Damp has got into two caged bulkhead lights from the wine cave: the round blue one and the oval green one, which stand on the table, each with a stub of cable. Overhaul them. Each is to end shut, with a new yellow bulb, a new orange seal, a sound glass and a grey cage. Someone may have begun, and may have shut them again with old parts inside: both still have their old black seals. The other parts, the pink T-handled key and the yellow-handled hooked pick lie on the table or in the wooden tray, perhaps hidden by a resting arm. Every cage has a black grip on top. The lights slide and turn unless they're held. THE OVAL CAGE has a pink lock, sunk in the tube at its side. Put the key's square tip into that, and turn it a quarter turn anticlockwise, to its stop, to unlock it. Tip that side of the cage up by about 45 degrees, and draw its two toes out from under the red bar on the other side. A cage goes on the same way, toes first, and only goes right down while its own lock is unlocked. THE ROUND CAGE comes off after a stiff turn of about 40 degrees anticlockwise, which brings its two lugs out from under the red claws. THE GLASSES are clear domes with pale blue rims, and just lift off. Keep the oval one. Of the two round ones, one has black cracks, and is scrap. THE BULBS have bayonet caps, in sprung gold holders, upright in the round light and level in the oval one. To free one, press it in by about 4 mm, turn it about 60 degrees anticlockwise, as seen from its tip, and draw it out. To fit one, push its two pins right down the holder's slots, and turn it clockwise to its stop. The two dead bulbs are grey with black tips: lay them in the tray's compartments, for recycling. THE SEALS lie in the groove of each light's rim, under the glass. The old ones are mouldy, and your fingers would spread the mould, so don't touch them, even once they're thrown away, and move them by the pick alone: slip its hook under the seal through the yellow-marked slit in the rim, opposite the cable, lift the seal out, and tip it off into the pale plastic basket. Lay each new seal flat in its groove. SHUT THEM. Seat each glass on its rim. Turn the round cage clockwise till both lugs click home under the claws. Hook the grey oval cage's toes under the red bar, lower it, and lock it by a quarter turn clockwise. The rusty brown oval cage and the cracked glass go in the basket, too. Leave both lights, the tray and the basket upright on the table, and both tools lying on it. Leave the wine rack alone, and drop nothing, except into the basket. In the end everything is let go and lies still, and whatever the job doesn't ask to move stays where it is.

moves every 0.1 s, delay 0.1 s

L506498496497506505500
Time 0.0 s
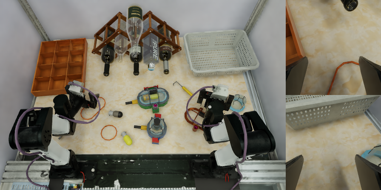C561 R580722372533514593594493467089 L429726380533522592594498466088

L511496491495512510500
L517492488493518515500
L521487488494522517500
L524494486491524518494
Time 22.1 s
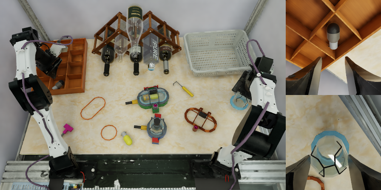C561 R611718365529588537579500438063 L383715398516597518576499435040

R501501505
R501502503
R500503502
R500503501
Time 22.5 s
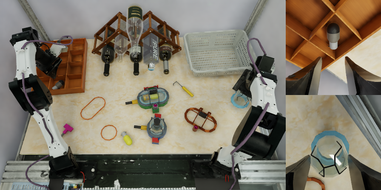C561 R612716366530587539579500438063 L383715398516597518576499435040

R500503500
R500504499
R500504499
R499504499
R499504499
R499503499
R499503499
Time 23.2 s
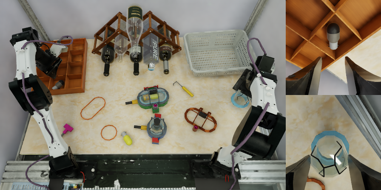C561 R612716367530587539579500438063 L383715398516597518576499435040

R499502499
hold
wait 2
R499488507501499500490 L503502487
R499475515502497499490 L506505475499499500500
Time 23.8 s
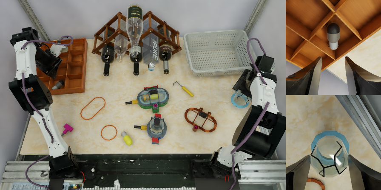C561 R612717367530587539579500438063 L383716398516597517576499435040

R499467520503497499490 L508502468
R498461523503496498490 L507486472506498503500
R495463521502495499490 L505478477510497505500
R494465520500494499490 L505481473509497505500
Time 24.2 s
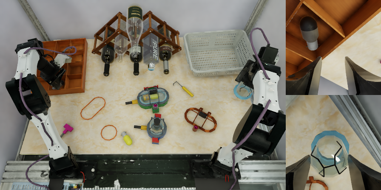C561 R613707374532584545580502440063 L387723386519598509576491436040

R495476512499496500490 L502485482507497505500
R495480516500495500490 L501490480505497505500
R494482521500494500490 L502494478505497505500
R494479531502492499490 L505496467503497504500
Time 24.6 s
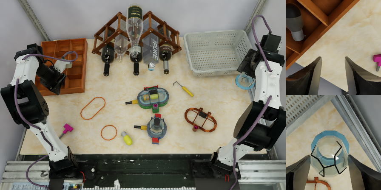C561 R613698381531582549583502444063 L390722377517598511578494437040

R494482526502493499490 L503491476504497504500
R494488528503493499490 L502489479505497505494
R494492531504492498490 L502492477505497505494
R495493540505491498490 L505497466503497504500
